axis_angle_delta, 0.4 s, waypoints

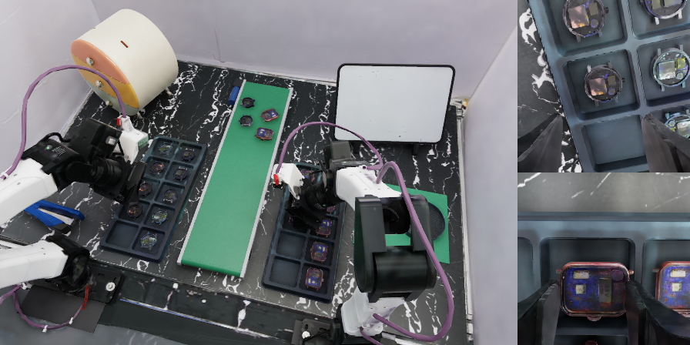R 265 -149 33, 0 64 -77, 100 -1 -1, 44. L 195 248 98, 47 -10 -88, -22 -98 -1, 54. Camera -192 -159 888, 54 13 -83, 23 -97 0

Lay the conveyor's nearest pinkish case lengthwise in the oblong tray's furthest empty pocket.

right position: -0.4 0.1 0.4; rotation: -0.29 0.96 -0.02 0.2; gripper: 2.3
left position: 0.0 0.0 0.0; gripper: 5.4
